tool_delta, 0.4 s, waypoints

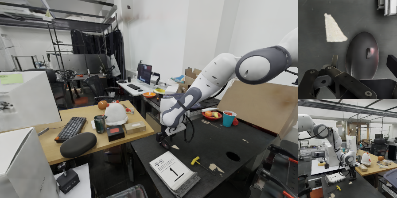R 120 594 675, 2 100 -1, -88 1 -47, 86. Camera 615, 0 36 93, 100 0 0

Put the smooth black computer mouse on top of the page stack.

R496500506499498498496
